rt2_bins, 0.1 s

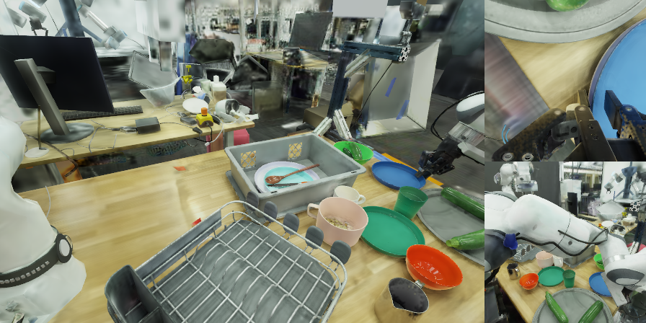R 679 -296 24, 11 39 -92, 31 86 40, 23. Camera 161 584 546, 81 -25 -54, -28 -96 2

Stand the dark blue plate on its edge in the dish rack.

0 128 128 128 128 128 128 192
